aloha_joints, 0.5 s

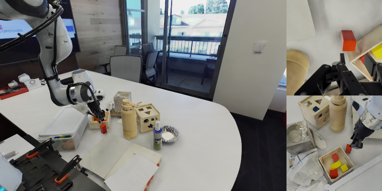R joints 13 37 -7 -136 -24 185 38, 515 81 121, 20 0 -98, 14 99 2, 41. Camera 16 -546 658, 77 46 -45, 50 -86 -2
[0.222, 0.649, -0.126, -2.368, -0.413, 3.233, 0.665, 0.46]

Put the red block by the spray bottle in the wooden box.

[0.232, 0.664, -0.134, -2.352, -0.416, 3.235, 0.675, 0.46]
